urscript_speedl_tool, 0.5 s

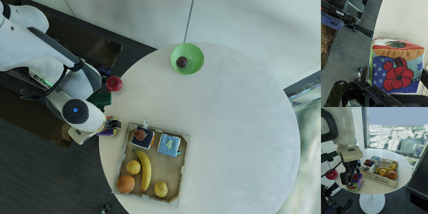R -236 914 108, -1 100 0, 100 1 1, 88. Camera 977, 0 98 21, 100 0 0

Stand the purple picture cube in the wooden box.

speedl(in_tool([0.000, -0.001, -0.001, -0.01, -0.01, -0.01]), a=5)
rq_move(116)
